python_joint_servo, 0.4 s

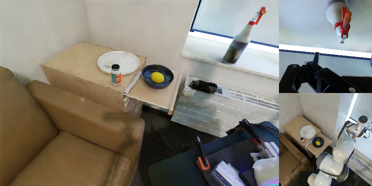R joints -40 12 4 -100 -3 136 0, 578 -433 419, 31 -26 -92, 60 80 -2, 89. Camera 62 417 484, 66 -28 -70, -33 -94 7
arm.servo_j([-0.694, 0.215, 0.063, -1.749, -0.056, 2.374, -0.004])
arm.gripper.move(0.089)

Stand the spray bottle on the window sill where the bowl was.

arm.servo_j([-0.699, 0.154, 0.067, -1.771, -0.027, 2.323, -0.022])
arm.gripper.move(0.090)
